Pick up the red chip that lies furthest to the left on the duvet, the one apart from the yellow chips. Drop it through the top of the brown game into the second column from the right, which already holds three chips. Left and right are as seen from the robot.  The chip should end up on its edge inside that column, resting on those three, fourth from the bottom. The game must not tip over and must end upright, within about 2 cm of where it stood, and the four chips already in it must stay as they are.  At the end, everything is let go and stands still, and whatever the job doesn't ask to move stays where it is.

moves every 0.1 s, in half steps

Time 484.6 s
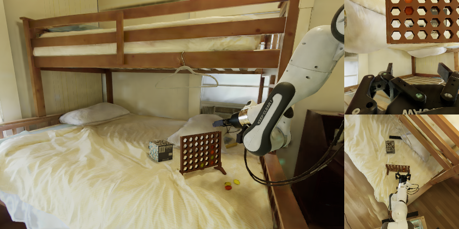C512 R567559465460540583410499457089e619467354

R513496489498502494500
R508506497497502492500
R506510502497502492500
R506508504498502494500
R504504504
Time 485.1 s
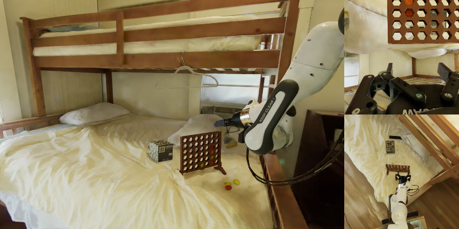C512 R568560464461541583409500458089e620465352

R502500504
R502500504
R500498504
R500498504
R500498504
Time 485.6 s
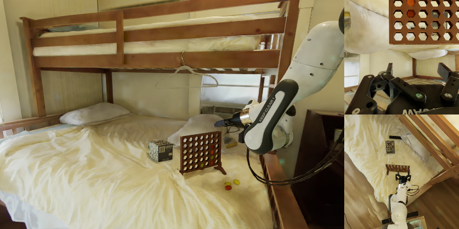C512 R569560464462542583409501458089e620465352

R498498504
R498498504
R498498504
hold
hold
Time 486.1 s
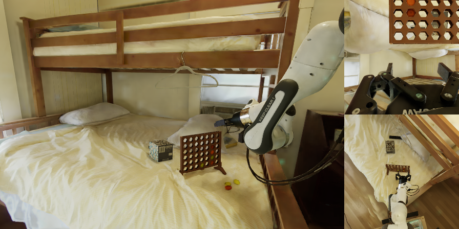C512 R569559464462541583409501458089e620465352

hold
hold
hold
hold
hold
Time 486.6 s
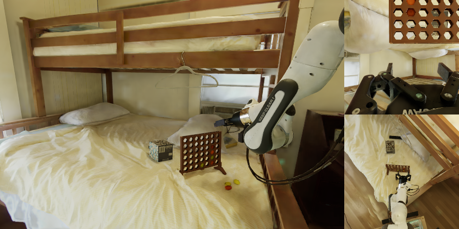C512 R569559464462541583409501458089e620465352

done
